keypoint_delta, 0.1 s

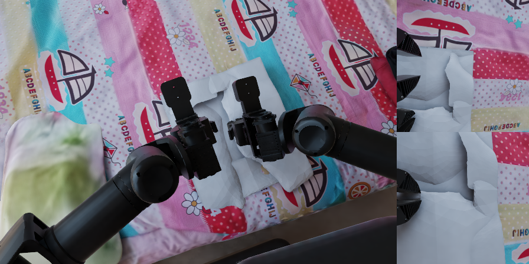R 101 884 304, -19 89 41, 94 5 34, 9. L -21 789 267, -9 88 47, 94 -9 34, 27. Camera 929, 0 95 31, 100 0 0

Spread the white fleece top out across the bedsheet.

R499500500508499504490498497 L500500500504500502496501498
